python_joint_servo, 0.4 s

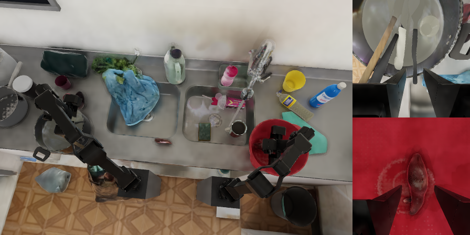R joints -47 95 66 -59 -12 -134, 230 -423 209, 19 11 -98, 98 -6 18, 57. L joints 48 114 111 -83 -3 -42, 255 525 293, 0 8 -100, 100 -1 0, 30. Camera -17 5 1240, 33 4 -94, 9 -100 -1
right.servo_j([-0.814, 1.658, 1.160, -1.027, -0.210, -2.335])
right.gripper.move(0.057)
left.servo_j([0.837, 1.991, 1.929, -1.445, -0.057, -0.728])
left.gripper.move(0.030)

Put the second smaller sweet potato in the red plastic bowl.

right.servo_j([-0.720, 1.551, 1.425, -1.368, -0.135, -2.211])
right.gripper.move(0.058)
